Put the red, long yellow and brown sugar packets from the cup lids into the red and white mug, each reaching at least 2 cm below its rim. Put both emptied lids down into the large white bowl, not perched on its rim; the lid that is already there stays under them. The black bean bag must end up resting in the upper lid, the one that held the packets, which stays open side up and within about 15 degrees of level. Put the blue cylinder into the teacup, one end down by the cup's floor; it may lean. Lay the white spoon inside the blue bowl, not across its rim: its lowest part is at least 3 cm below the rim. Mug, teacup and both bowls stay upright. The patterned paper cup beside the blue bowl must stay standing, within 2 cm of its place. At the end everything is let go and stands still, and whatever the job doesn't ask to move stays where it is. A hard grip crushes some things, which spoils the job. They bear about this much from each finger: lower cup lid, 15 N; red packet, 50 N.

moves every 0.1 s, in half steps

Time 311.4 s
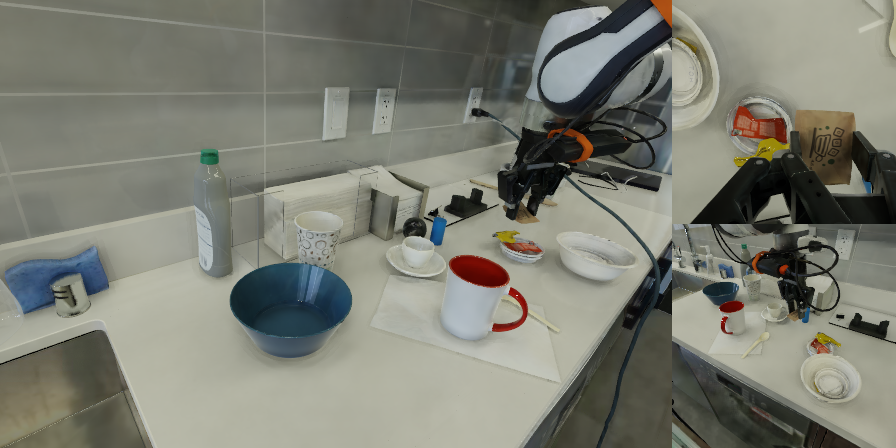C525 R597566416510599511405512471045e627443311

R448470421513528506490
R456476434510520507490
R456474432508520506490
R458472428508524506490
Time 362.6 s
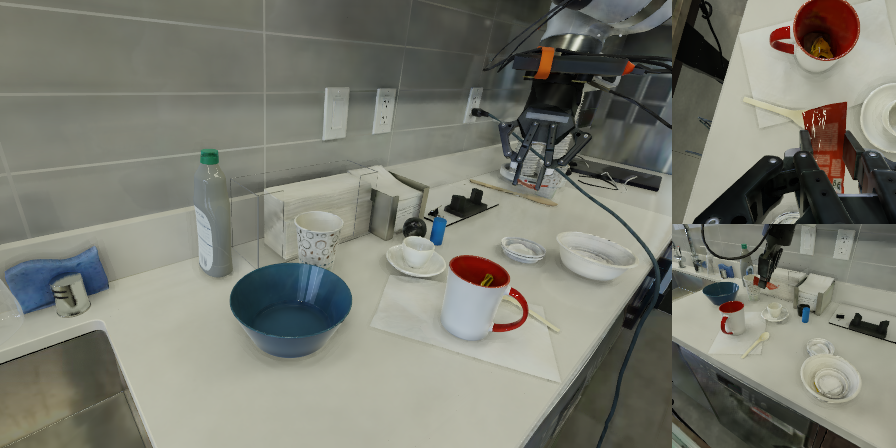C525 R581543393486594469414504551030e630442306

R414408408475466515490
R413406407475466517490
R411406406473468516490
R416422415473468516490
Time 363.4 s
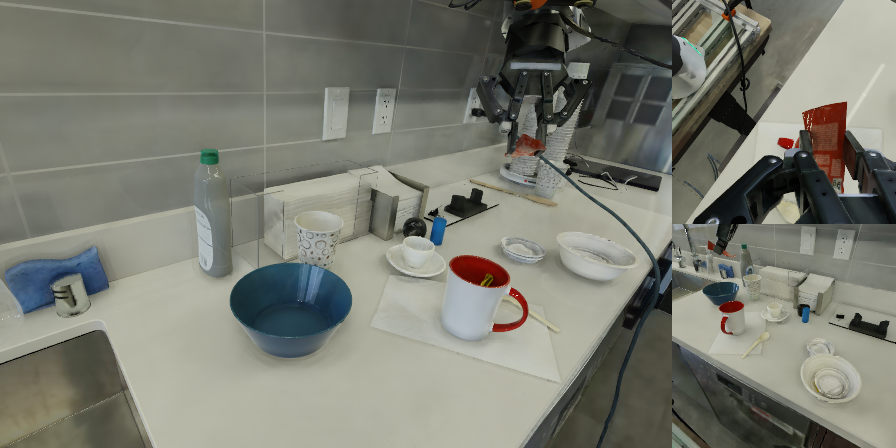C525 R564524368492584446403507524030e627442304

R463562485476476513490
R468580494476478513490
R472586498479480512490
R476590504481482513490
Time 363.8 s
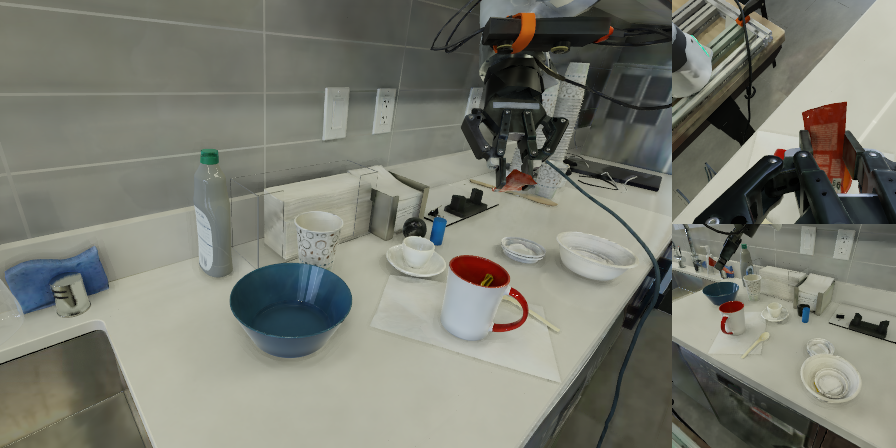C525 R562536365498576435401507512030e621445313

R475592506483484514490
R474596508483484514490
R473598512484484515490
R471598515487488514490
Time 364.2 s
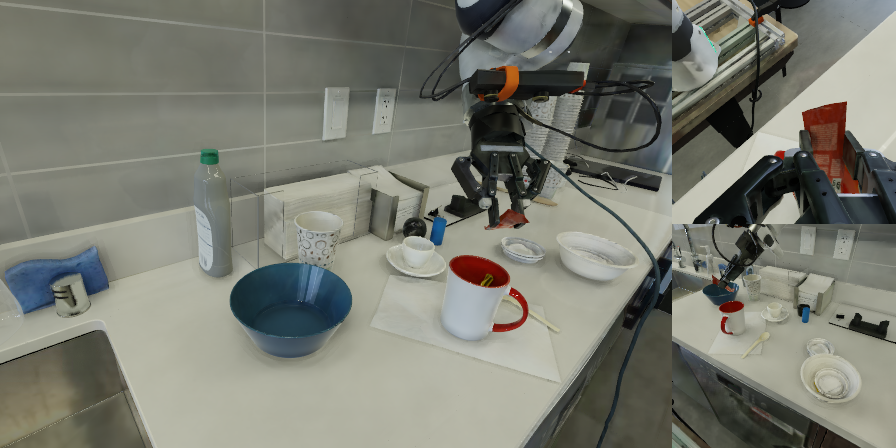C525 R563550364503570428400506502030e615448321

R470592517492490514490
R470580517494492513490
R471562515496496514490
R471550515499498513490
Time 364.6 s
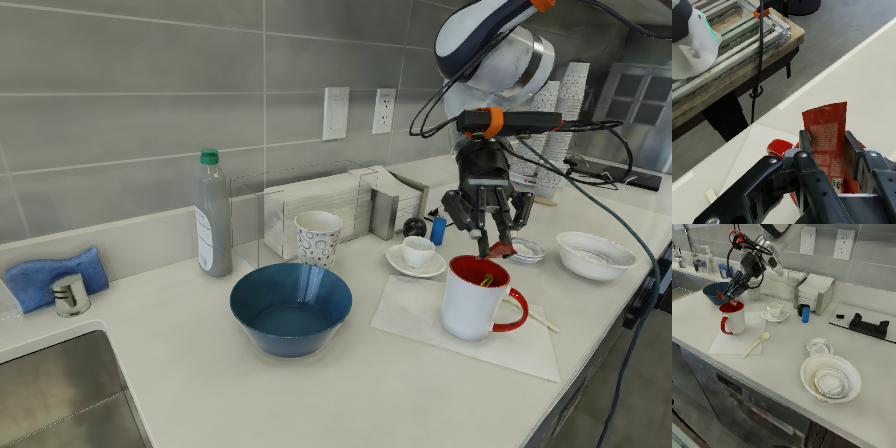C525 R563561364506566425400505497030e610453328

R471540515501500512490
R472536514501502512490
R473532512501502512490
R473530512501502512490
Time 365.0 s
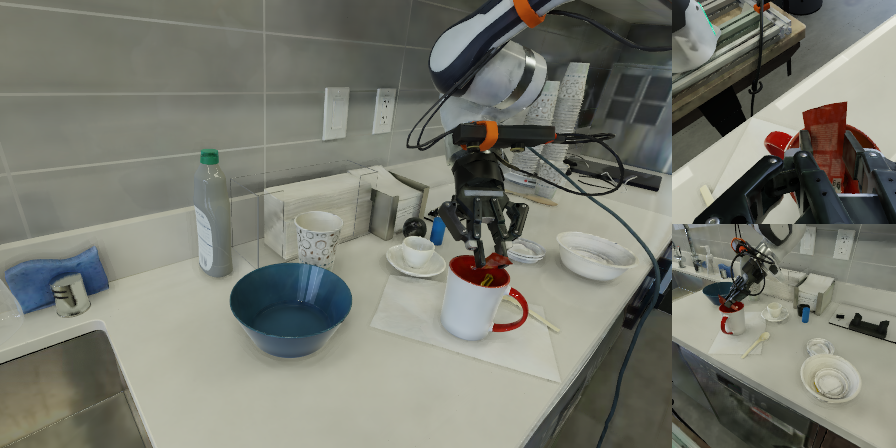C525 R563565364506566425400505497030e609454330

R473530512501502512490
R474532513503502512490
R474536513504502511490
R476536513504502511490
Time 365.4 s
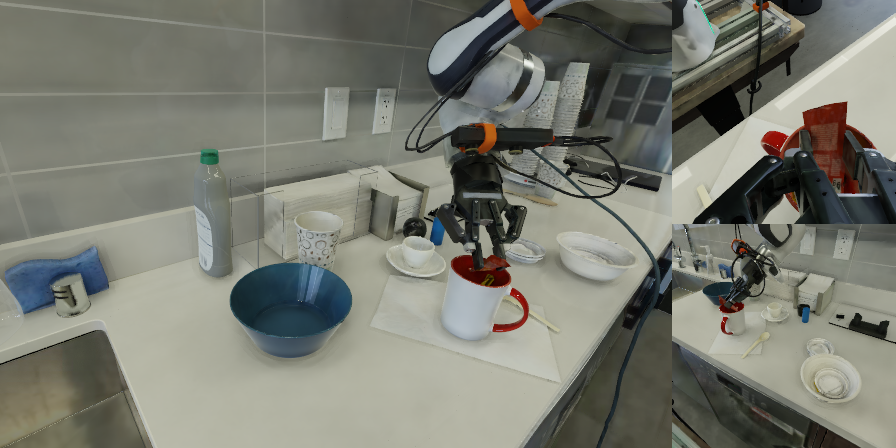C525 R562567364506566425400505497030e608455330

R477534512504502511490
R481526509502502510490
R481518509502502510490
R481514509502502510490
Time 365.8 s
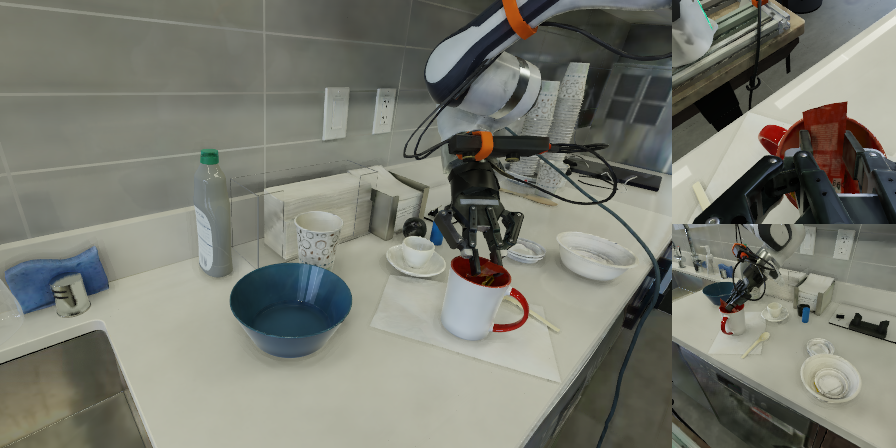C525 R562569364506566425400505497030e608456332

R478512510502502510490
R481510507502502510490
R487506505501502507490
R493502501
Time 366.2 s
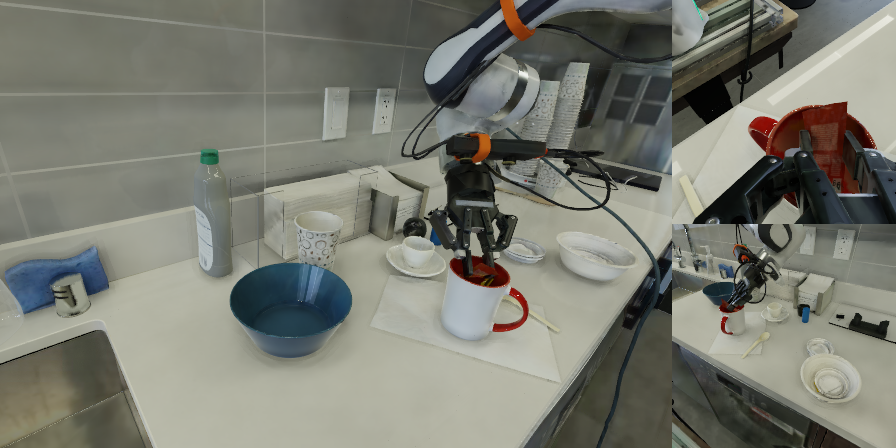C525 R560571366503567426400501497030e608456332

hold
hold
hold
hold
hold
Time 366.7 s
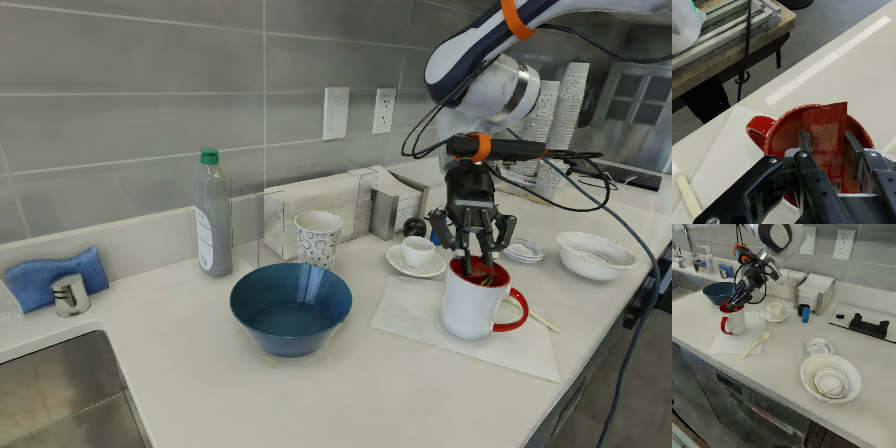C525 R559570366502567426400500498030e608456332

R501498498500500500514
R501500498500500500507
R503500499500500500507
R503500499
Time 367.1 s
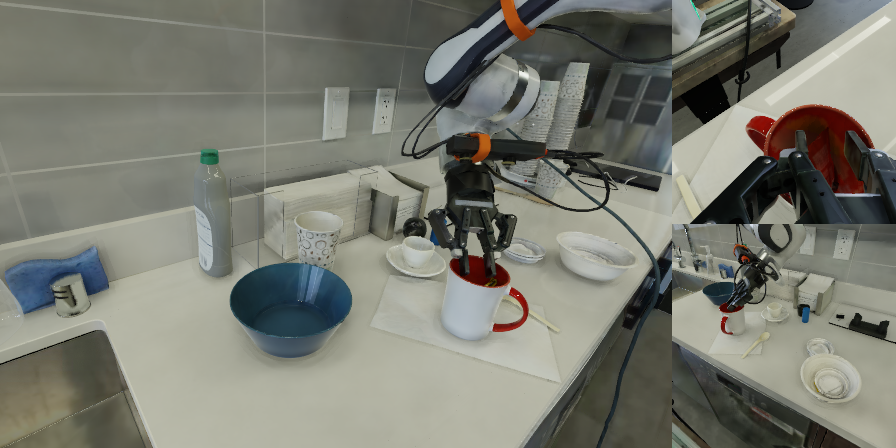C525 R559570366502567426400500498036e608456332

R503500499
R501498498
R501498498
R501500498
R501500498
R501498498
R508460502
R514420504
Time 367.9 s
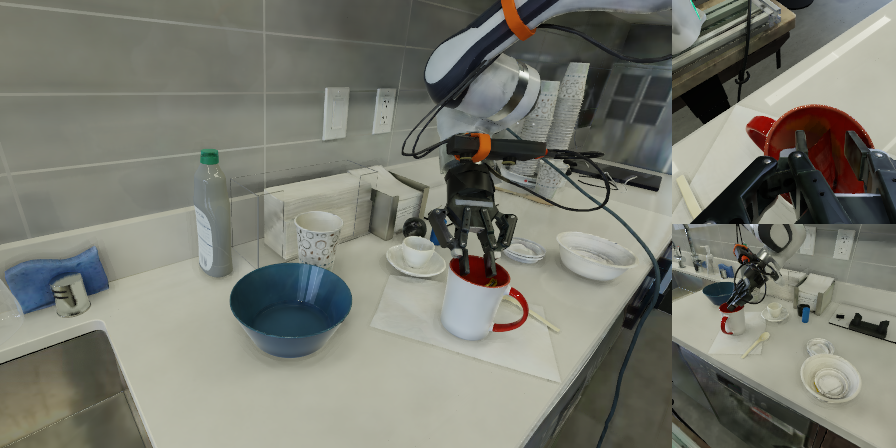C525 R559570366502567426400500498036e608455331

R523420508514492504500
R532432512527484508500
R547460513537476510500
R555488510543472511500
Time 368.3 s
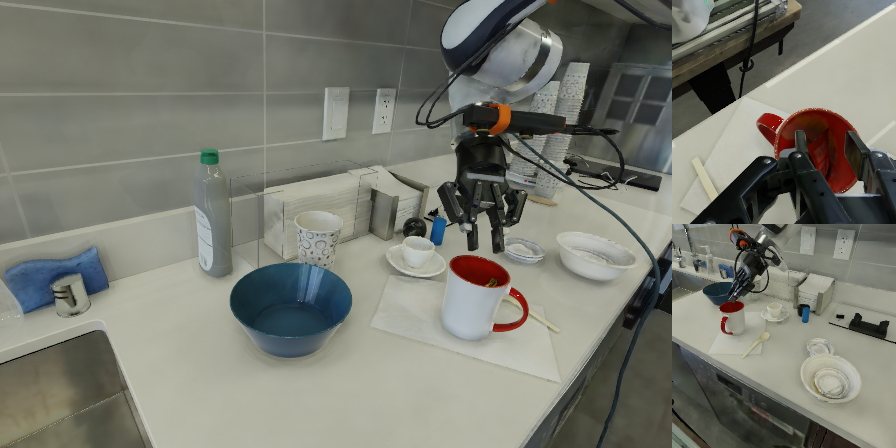C525 R562561369502576434400495492036e613450325

R560506508545470512500
R561514506545470512500
R563514507545470512491
R566514510547470513491
